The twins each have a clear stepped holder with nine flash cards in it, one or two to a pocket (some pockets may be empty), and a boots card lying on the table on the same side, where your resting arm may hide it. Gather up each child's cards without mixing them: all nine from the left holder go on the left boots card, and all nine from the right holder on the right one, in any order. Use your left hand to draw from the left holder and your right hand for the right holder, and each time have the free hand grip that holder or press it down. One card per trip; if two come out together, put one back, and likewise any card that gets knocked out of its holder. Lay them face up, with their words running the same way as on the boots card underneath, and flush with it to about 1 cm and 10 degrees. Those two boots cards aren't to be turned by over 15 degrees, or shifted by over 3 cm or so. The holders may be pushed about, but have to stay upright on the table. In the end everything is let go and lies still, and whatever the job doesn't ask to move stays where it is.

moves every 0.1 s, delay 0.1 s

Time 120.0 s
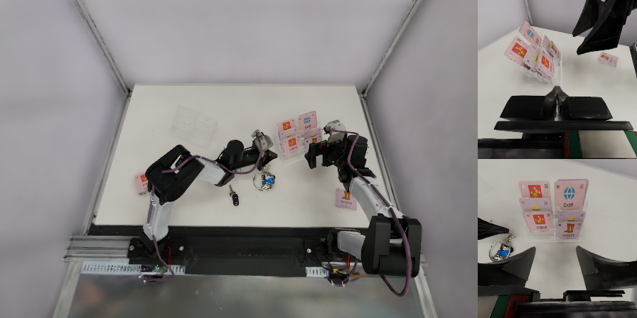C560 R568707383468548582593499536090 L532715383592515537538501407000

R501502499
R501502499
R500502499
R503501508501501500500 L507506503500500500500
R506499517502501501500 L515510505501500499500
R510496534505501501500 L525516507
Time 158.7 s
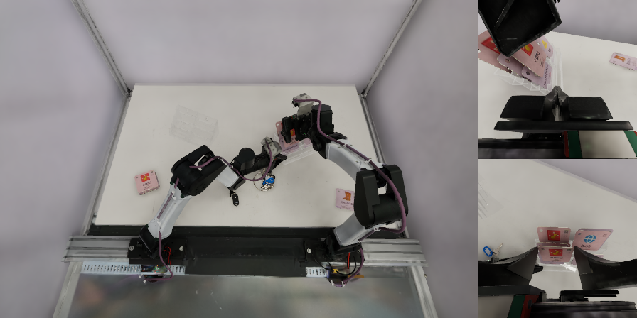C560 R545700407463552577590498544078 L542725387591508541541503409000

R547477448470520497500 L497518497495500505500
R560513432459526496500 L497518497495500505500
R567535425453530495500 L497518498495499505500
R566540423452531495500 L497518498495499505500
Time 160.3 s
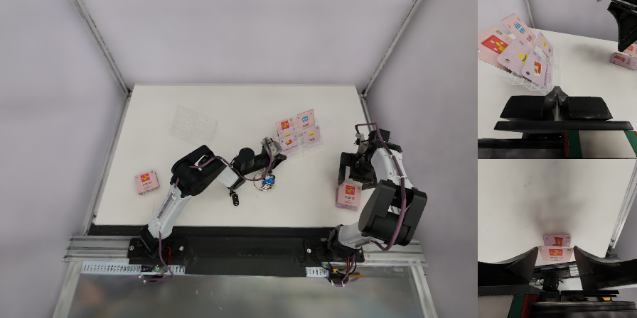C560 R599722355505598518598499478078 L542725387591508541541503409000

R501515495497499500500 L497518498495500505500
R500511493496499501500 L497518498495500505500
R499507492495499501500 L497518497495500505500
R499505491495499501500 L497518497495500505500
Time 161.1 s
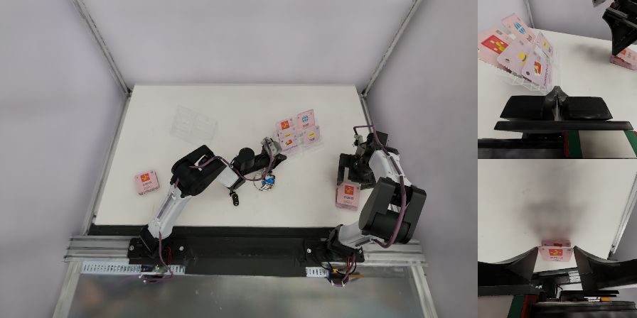C560 R599725356507598521598498479078 L542725387591508541541503409000

R498503489495500502500 L496518498495500505500
R497502491496500501500 L497518497495500505500
R498501494 L497518497495500505500
R499500496 L497518497495500505500
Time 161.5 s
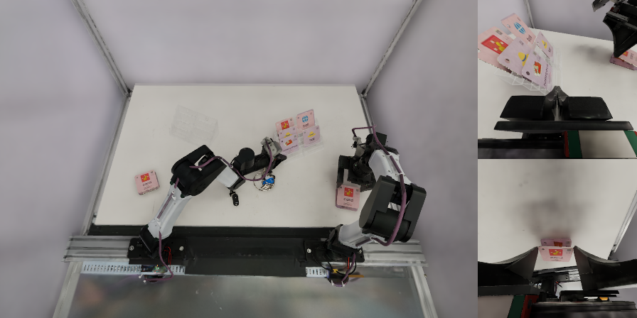C560 R599726354505598517598498480078 L542725387591508541541503409000

L497518497495500505500
L497518498495499505500
L497518498495499505500
L497518498495500505500
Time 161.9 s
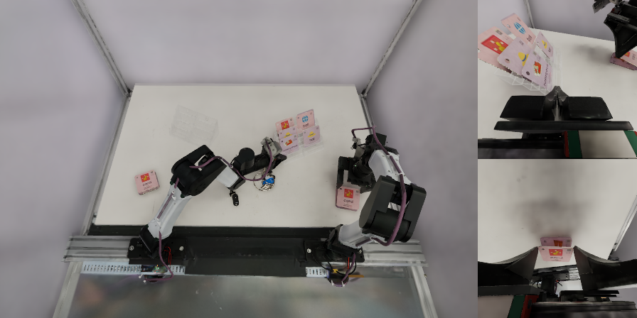C560 R599727353505599516598498480078 L542725387591508541541503409000

L496518498495500505500
L496518498495500505500
L497518497495500505500
L497518497495500505500
L497518497495500505500
L497518497495500505500
R500499502501500500514 L497518497495500505500
R500499502501500500513 L497518498495500505500
R500499502501500500511 L497518498495499505500
L497518497495500505500
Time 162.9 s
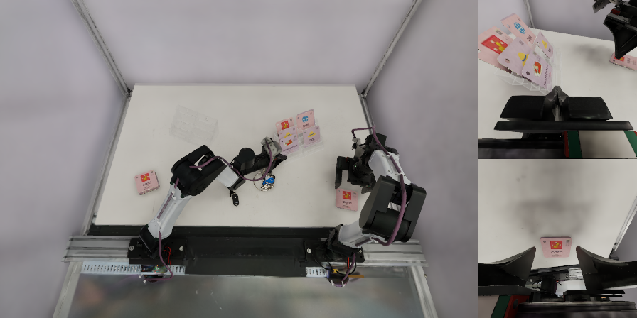C560 R599727353505599516598498480089 L542725387591508541541503409000

L497518497495500505500
L496518498495500505500
L497518498495500505500
R500485502 L497518497495500505500
R500471503 L497518497495500505500
R491458519510495501500 L497518498495500505500
R483449538520490502500 L497518498495499505500
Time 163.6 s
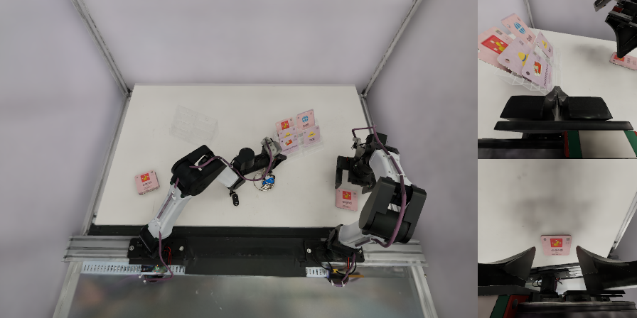C560 R599724353505599516598498480090 L542725387591508541541503409000

R473454553529485503500 L497518497495500505500
R463461563534480505500 L497518498495500505500
R460468572538478506500 L497518498495500505500
R460471579542477506500 L497518497495500505500
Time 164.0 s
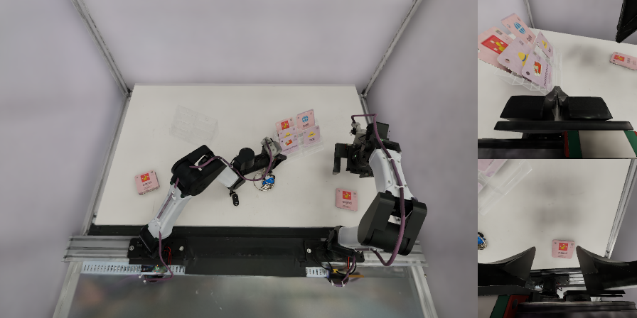C560 R593712365501592539600502491090 L542725387591508541541503409000

R460476580543476506500 L497518497495500505500
R459477580544476506500 L497518498495500505500
R459474583546475505500 L497518498495500505500
R457473585547475504500 L497518498495499505500
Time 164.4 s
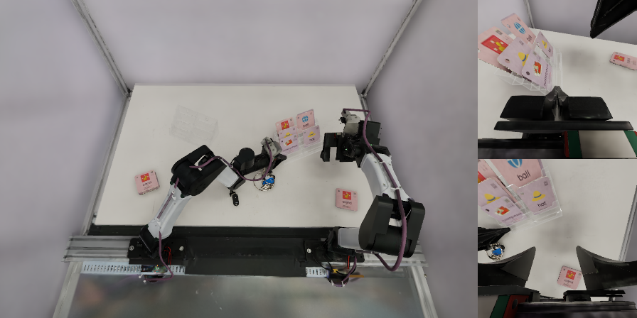C560 R582709383487573567599508511090 L542725387591508541541503409000

R459480581541478504500 L497518498495499505500
R461484575537480503500 L497518497495500505500
R470487560528486502500 L497518498495500505500
R476490546521490502500 L496518498495500505500
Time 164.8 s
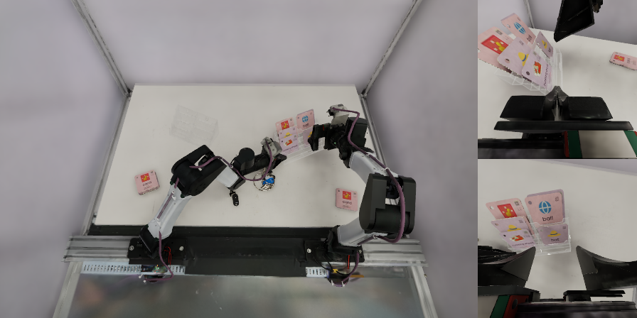C560 R573710402471549582595505530090 L542725387591508541541503409000

R483487529515494502500 L497518497495500505500
R487484520512495502500 L497518497495500505500
R489483514509496502500 L497518497495500505500
R490486511507496502500 L497518498495500505500
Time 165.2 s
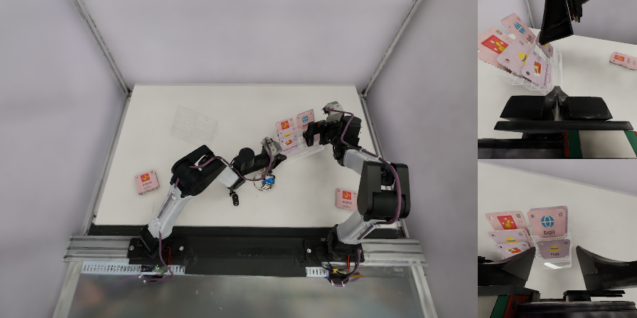C560 R570710409468541586594501534090 L542725387591508541541503409000

R490489509505496502500 L497518497495500505500
R490490509505496502500 L497518497495500505500
R491491508504497501500 L497518497495500505500
R494493507503498501500 L497518498495500505500
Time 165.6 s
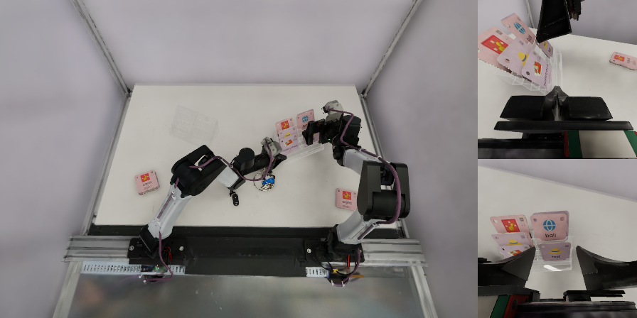C560 R569709410466538586593501536090 L542725387591508541541503409000

R498493506503499500500 L497518498495499505500
R500494504 L497518498495499505500
R501497502 L497518498495500505500
L496518498495500505500
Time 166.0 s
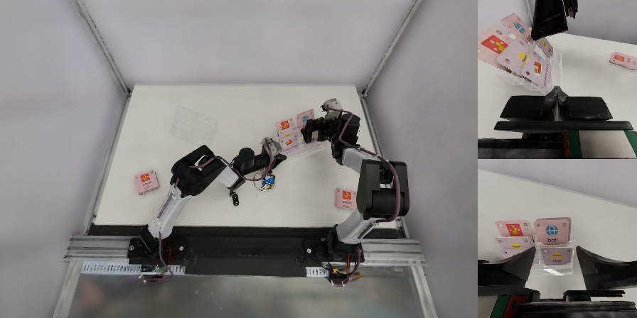C560 R568707412465535587593501537090 L542725387591508541541503409000

R501501500 L497518498495500505500
L497518497495500505500
L497518497495500505500
R501502499 L497518497495500505500
R501502499 L497518497495500505500
R501502499 L497518498495500505500
R501502499 L497518498495500505500
R501502499 L497518498495500505500
R501502499 L497518497495500505500
R502503502502500500500 L497518498495499505500
R502505504506500501500 L497518498495500505500
R502507505505500501500 L497518498495500505500
R501508503504500501500 L497518498495500505500
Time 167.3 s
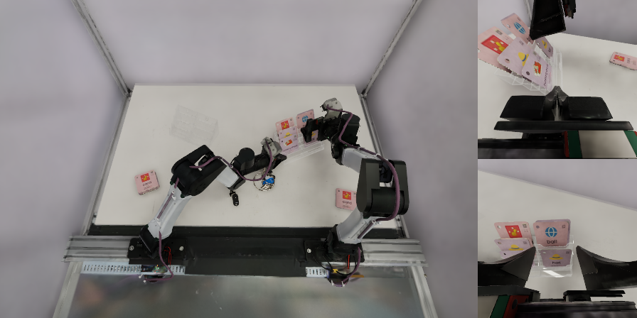C560 R568707413465533588593500537090 L542725387591508541541503409000

R501512497 L497518497495500505500
R502514492 L497518497495500505500
R502517490 L497518497495500505500
R503518489 L497518498495499505500
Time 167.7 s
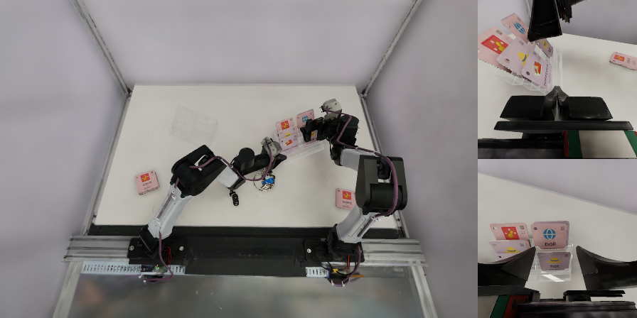C560 R568709414465530589593498537090 L542725387591508541541503409000

R503514491 L497518498495499505500
R502510492 L497518498495500505500
R501508493 L496518498495500505500
R502507494 L497518498495500505500
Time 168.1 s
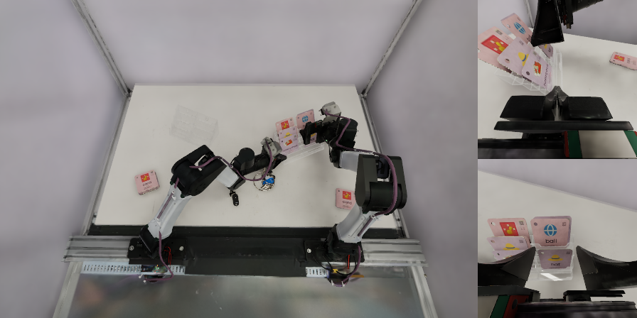C560 R568711413464530588593498538090 L542725387591508541541503409000

R502508493 L497518497495500505500
R502509493 L497518497495500505500
R502508494 L497518497495500505500
R502505496 L497518497495500505500
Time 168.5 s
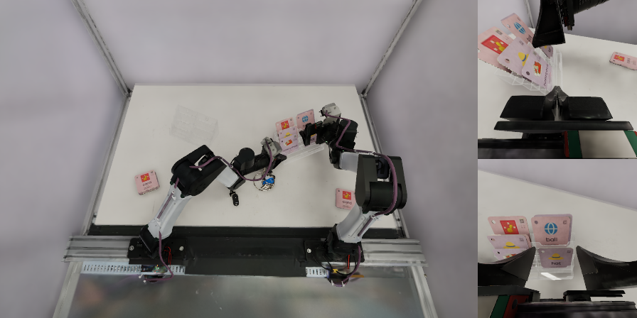C560 R568712412464530588592499538090 L542725387591508541541503409000

L497518498495500505500
L497518498495500505500
L497518498495500505500
L497518498495499505500
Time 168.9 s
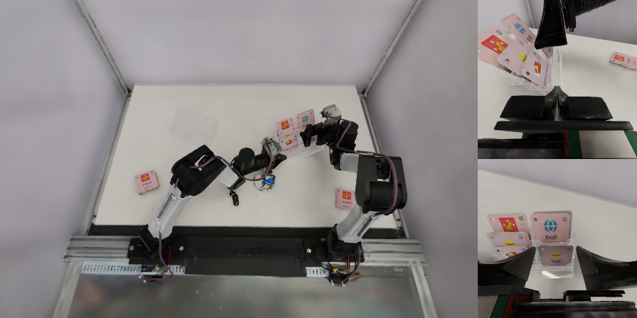C560 R568712412464530588592500538090 L542725387591508541541503409000

L497518497495500505500
L497518498495500505500
R500501500500500500483 L497518498495500505500
R500500500500500500483 L497518497495500505500
R500500500500500500487 L497518497495500505500
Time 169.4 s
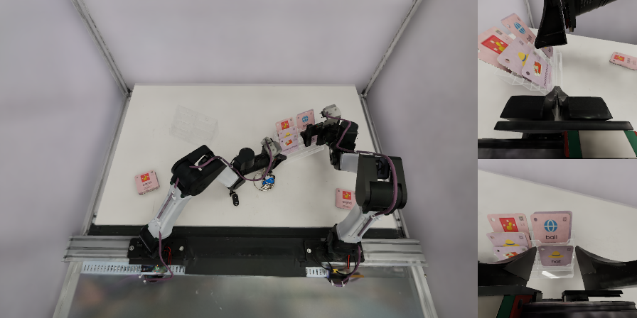C560 R568712412464530588592500538082 L542725387591508541541503409000

R500500500500500500495 L497518497495500505500
R500500500500500500495 L497518498495499505500
R500500500500500500495 L497518498495500505500
R500498500500500500505 L497518498495500505500
R499496501 L496518498495500505500
R498489504 L497518497495500505500
R497483506 L497518498495499505500
R496467509 L497518497495500505500
R496453512 L497518498495500505500
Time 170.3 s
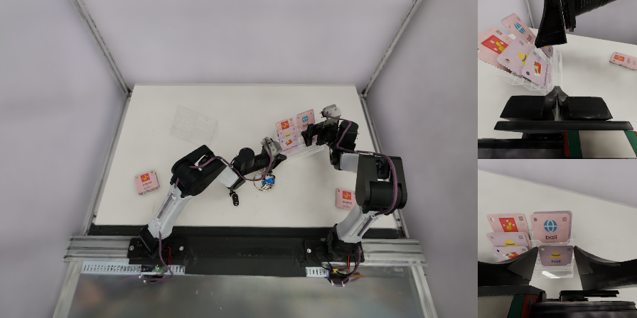C560 R568713412464530588592500538078 L542725387591508541541503409000

R500432506497502499500 L496518498495500505500
R503418497495505498500 L497518497495500505500
R513437471483511497500 L497518497495500505500
R523466448472517496500 L497518497495500505500
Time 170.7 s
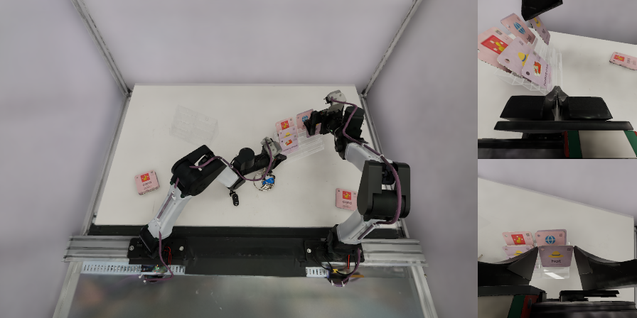C560 R569695415465532588593501537078 L542725387591508541541503409000

R530506432460522496500 L497518498495500505500
R535532425452525496500 L497518498495499505500
R538542422450527496500 L497518497495499505500
R541540419451528495500 L497518497495500505500
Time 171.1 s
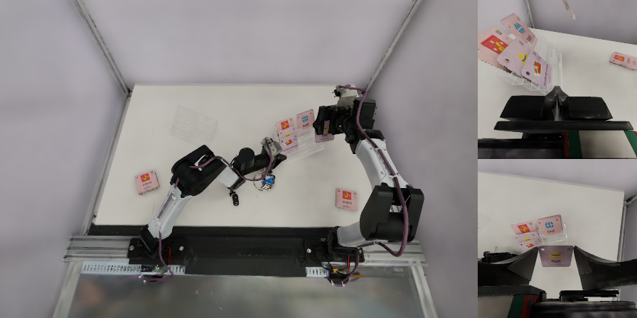C560 R573689403477552582597505524078 L542725387591508541541503409000

R541536415457525494500 L496518498495500505500
R541533414463521494500 L496518498495500505500
R540534414470517495500 L497518497495500505500
R538535412474514495500 L497518497495500505500
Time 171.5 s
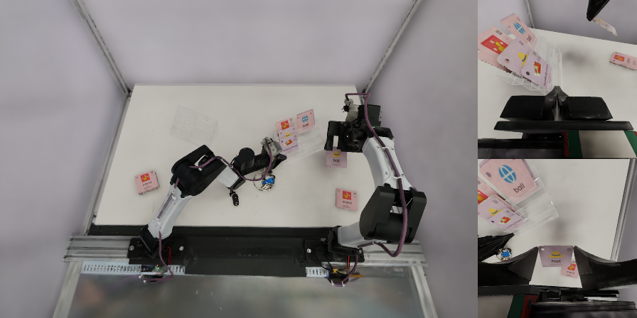C560 R587704381498584554600506494078 L542725387591508541541503409000

R532538418477511496500 L497518498495500505500
R528536428480507495500 L497518498495500505500
R518535451486503496500 L497518497495500505500
R510534468491500496500 L497518497495500505500
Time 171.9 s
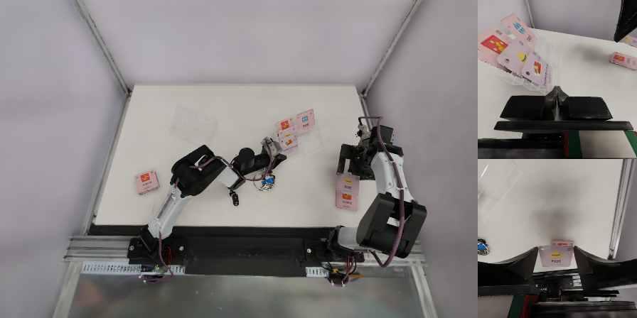C560 R597716360505594535598503478078 L542725387591508541541503409000

R505526484496497496500 L497518498495499505500
R505519495499497495500 L497518498495499505500
R506511500500497495500 L497518498495500505500
R505508501500497495500 L496518498495500505500
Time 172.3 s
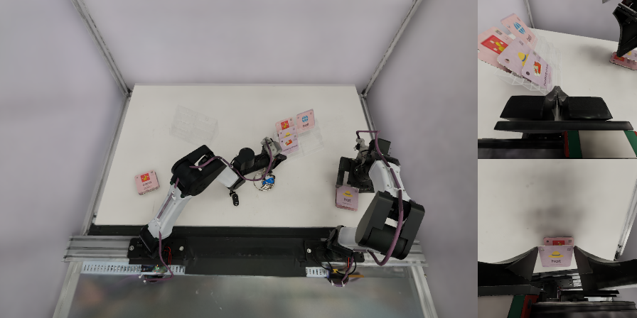C560 R598725354505595530597502477078 L542725387591508541541503409000

R505506498499498496500 L496518498495500505500
R504504496498498496500 L497518497495500505500
R504502495497498497500 L497518497495500505500
R503501495497498497500 L497518497495500505500
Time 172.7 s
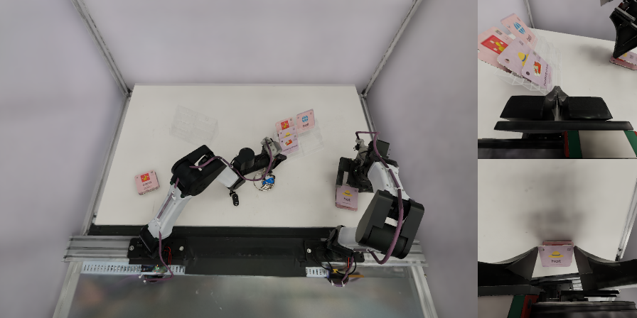C560 R598727355506595532597502477078 L542725387591508541541503409000

R503501494497498497500 L497518498495500505500
R502500494497498497500 L497518498495500505500
R502500494497498497500 L497518497495500505500
R501500495497498498500 L497518497495499505500
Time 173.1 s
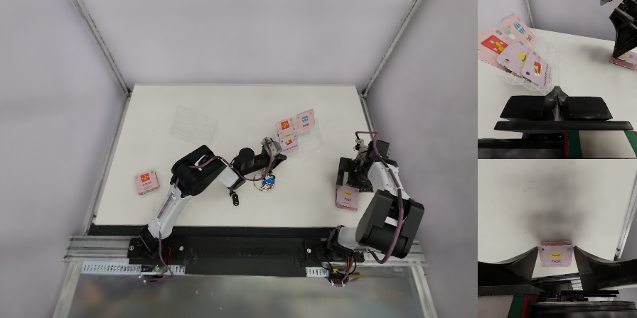C560 R599727355507595532598500478078 L542725387591508541541503409000

R500500495 L497518498495499505500
R498500496 L497518498495500505500
R497500497 L496518498495500505500
R497500498 L496518498495500505500
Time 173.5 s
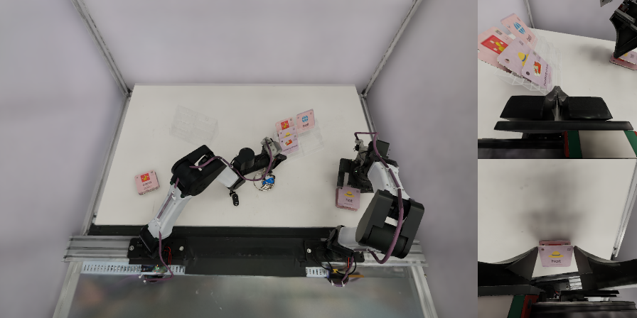C560 R600727354509595530598498479078 L542725387591508541541503409000

R498499500 L497518497495500505500
L497518497495500505500
L497518497495500505500
L497518497495500505500
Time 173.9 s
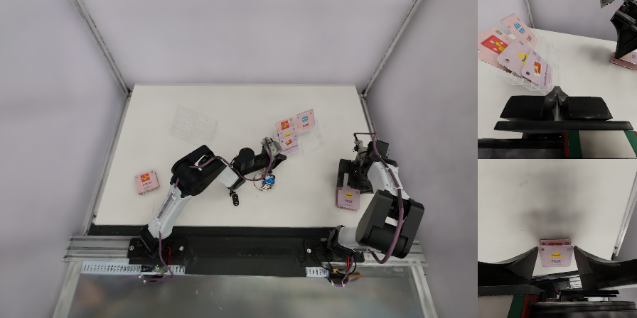C560 R599727353508595529598498479078 L542725387591508541541503409000

R500499502 L497518498495500505500
R500499502 L497518498495500505500
R500499502 L497518498495500505500
R500499502 L497518497495499505500
L497518498495499505500
R500499502501501500514 L497518498495500505500
R500499502501501500513 L496518498495500505500
R500499502501501500511 L497518498495500505500
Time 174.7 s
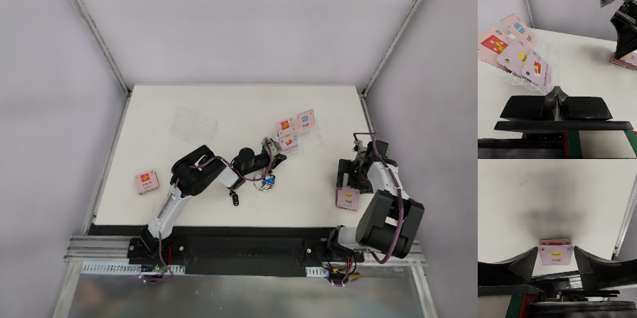C560 R599727353508595529598498480084 L542725387591508541541503409000

L497518497495500505500
L497518497495500505500
L497518497495500505500
L497518497495500505500
R501485502 L497518498495500505500
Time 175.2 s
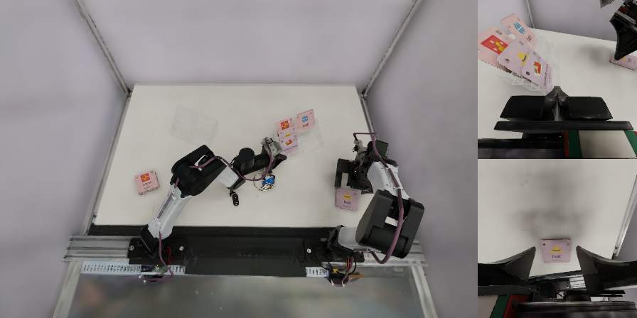C560 R599727353508595529598498480090 L542725387591508541541503409000

R500472502 L497518498495500505500
R486458514508495501500 L497518498495500505500
R472451525515490501500 L497518498495499505500
R452457536523484503500 L497518498495499505500
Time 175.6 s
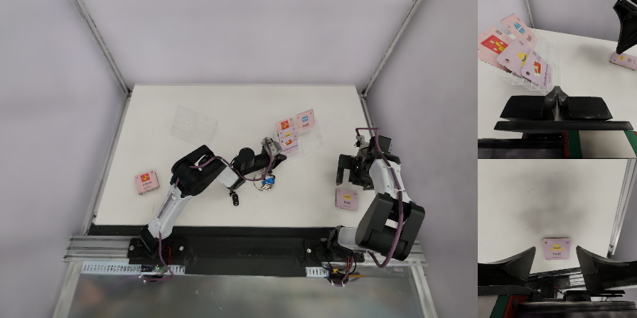C560 R598720356509594533598498481090 L542725387591508541541503409000

R441464544527481505500 L497518497495500505500
R436471552531480507500 L497518498495500505500
R435475558534480507500 L496518498495500505500
R435481560536480507500 L497518497495500505500
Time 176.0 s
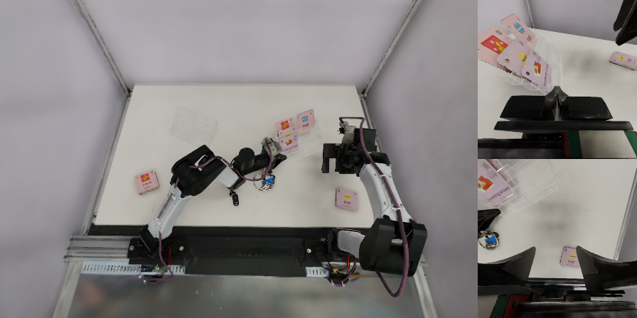C560 R581709368497583556600502502090 L542725387591508541541503409000

R435480563538480507500 L497518497495500505500
R436478567539480507500 L497518497495500505500
R437476570540480507500 L497518498495500505500
R445483566535483506500 L497518498495500505500
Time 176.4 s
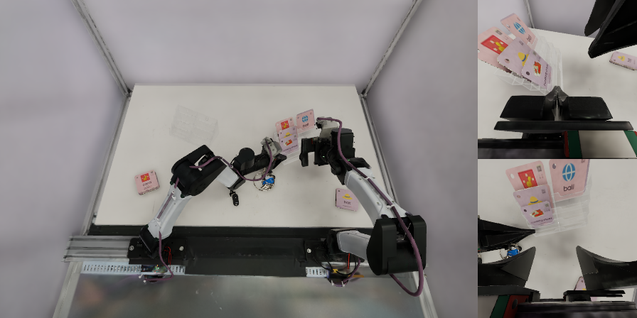C560 R561707382479562575597503524090 L542725387591508541541503409000

R454488559530487505500 L497518498495500505500
R469490547523492504500 L497518497495500505500
R480493537517495503500 L497518498495499505500
R489489524513497502500 L497518498495499505500
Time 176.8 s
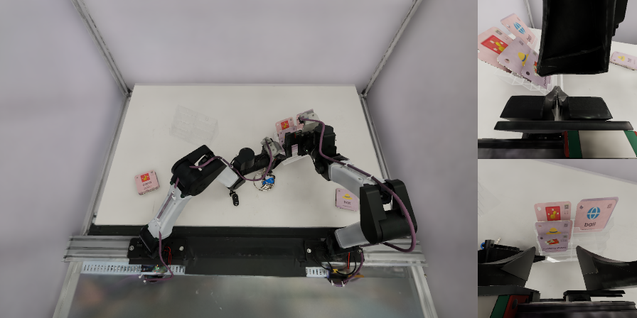C560 R548710396467546583593501536090 L542725387591508541541503409000

R494486517511498502500 L497518498495500505500
R495484511509498502500 L496518498495500505500
R496486509507498501500 L496518498495500505500
R496490507506498501500 L497518497495500505500
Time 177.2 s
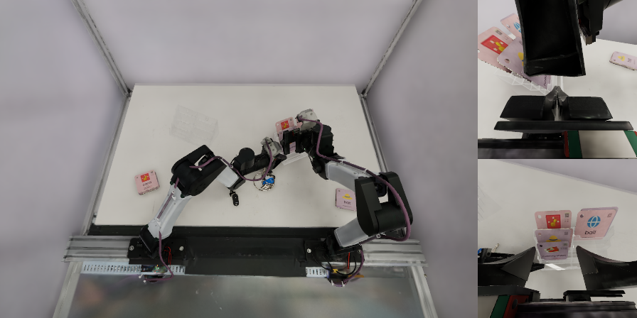C560 R547710400466541585593500537090 L542725387591508541541503409000

R496491506505498501500 L497518497495500505500
R496492506504498501500 L497518497495500505500
R497495504503498500500 L497518497495500505500
R498498502 L497518498495500505500
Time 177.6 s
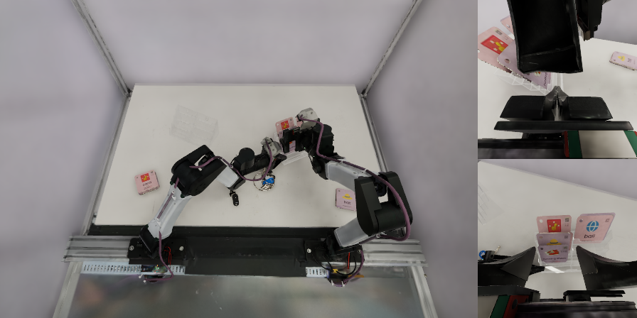C560 R546708401465537586593500538090 L542725387591508541541503409000

R499498502 L497518498495500505500
R500498501 L497518498495499505500
L497518498495499505500
L497518497495500505500
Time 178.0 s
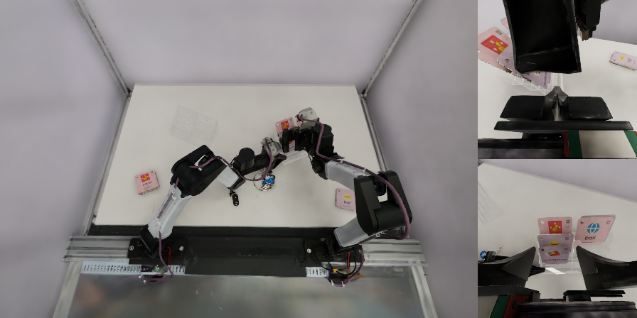C560 R545708401464536586592500539090 L542725387591508541541503409000

L496518498495500505500
R497501503502500500500 L496518498495500505500
R493503505504500501500 L497518497495500505500
R493506506504500501500 L497518497495500505500
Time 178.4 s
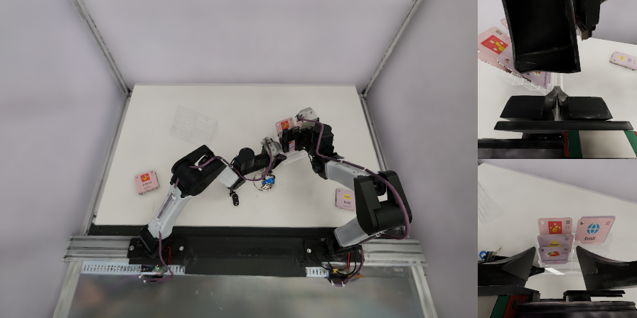C560 R545707402464535586592499539090 L542725387591508541541503409000

R495508506503501501500 L497518497495500505500
R500510501 L497518497495500505500
R503512496 L497518497495500505500
R504513493 L497518498495500505500
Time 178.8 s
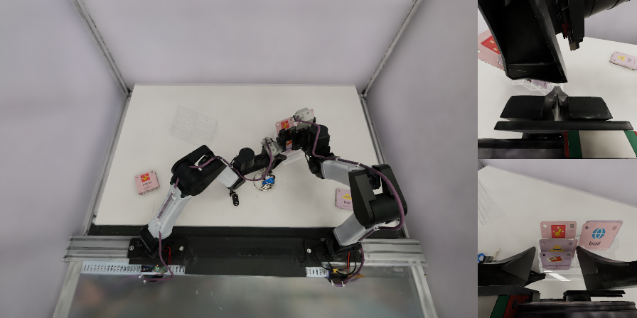C560 R543709404462532587591498541090 L542725387591508541541503409000

R506517490 L497518498495499505500
R506518490497502500500 L497518498495499505500
R505517491497502500500 L497518497495500505500
R505515492497502500500 L496518498495500505500
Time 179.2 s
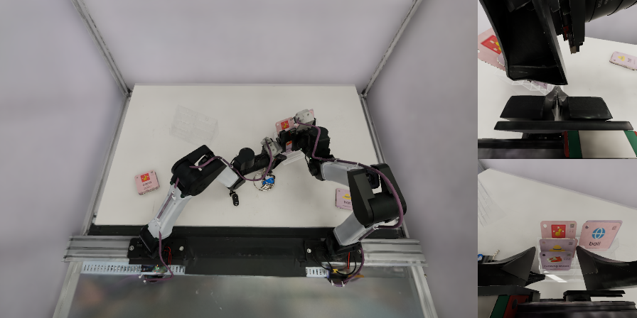C560 R543709404462530588591498541090 L542725387591508541541503409000

R505514492496502500500 L496518498495500505500
R505515491496502500500 L497518497495500505500
R505515491496502500500 L497518497495500505500
R505513493496502500500 L497518497495500505500
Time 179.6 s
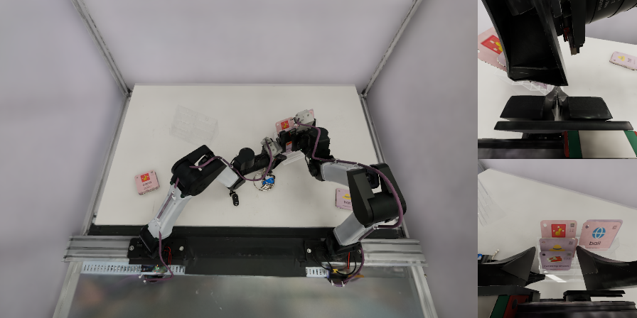C560 R543710403462530587591498541090 L542725387591508541541503409000

R504507497 L497518498495500505500
R503502500 L497518498495500505500
R503501500 L497518498495500505500
R502501500 L497518498495499505500
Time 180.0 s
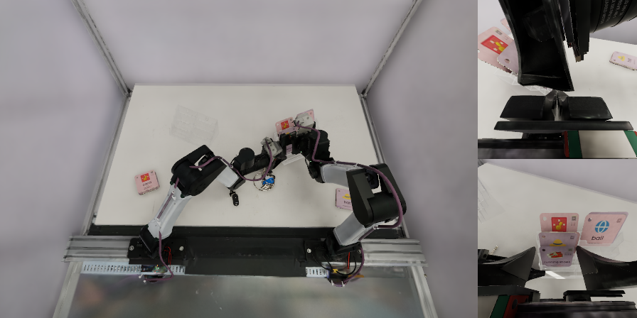C560 R543712401462532587591498540090 L542725387591508541541503409000

R502501500 L497518498495499505500
R502501500 L497518497495500505500
L497518498495500505500
L497518498495500505500
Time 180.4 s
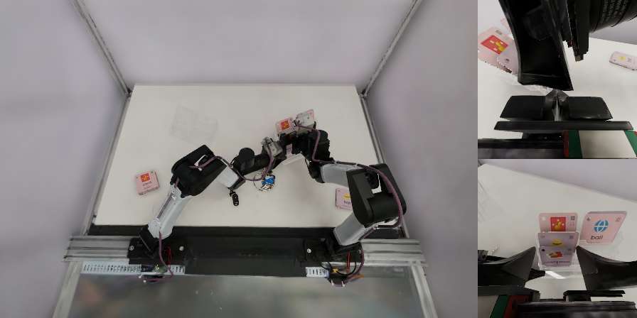C560 R544713402463532587592499539090 L542725387591508541541503409000

R501501499500500500483 L497518497495500505500
R500501499500500500482 L497518497495500505500
R500501499500500500487 L497518497495500505500
R500500500500500500495 L497518498495500505500
